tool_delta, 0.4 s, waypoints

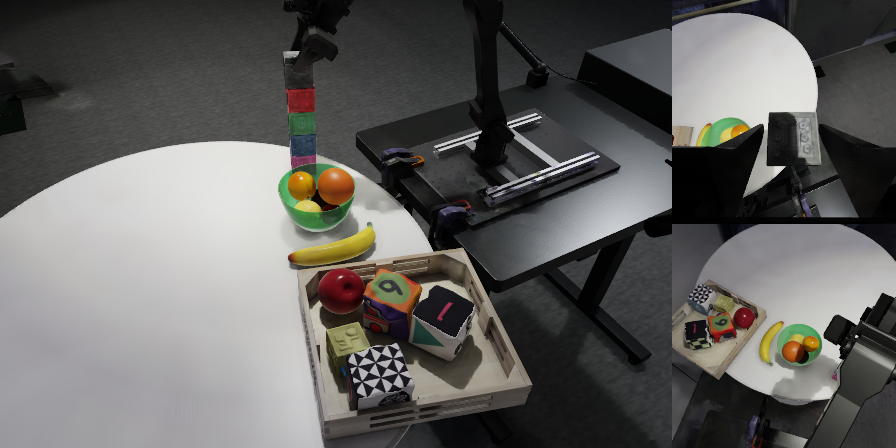R -78 475 998, -58 81 -7, -13 0 99, 65. Camera 741, 0 67 74, 100 0 0

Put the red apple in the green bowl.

R499487455500500500521
